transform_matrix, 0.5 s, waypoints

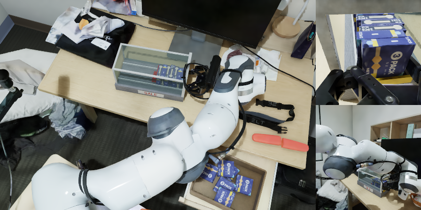R 668 -70 77, -5 91 -41, 100 7 3, 69. Camera 49 -212 1122, 39 17 -90, 40 -92 0
matrix: -0.050 0.997 -0.050 0.668 0.409 0.066 0.910 -0.070 0.911 0.025 -0.412 0.077; gripper: 0.069

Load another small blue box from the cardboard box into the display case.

matrix: -0.044 0.998 -0.038 0.671 0.409 0.053 0.911 -0.075 0.911 0.025 -0.411 0.076; gripper: 0.074
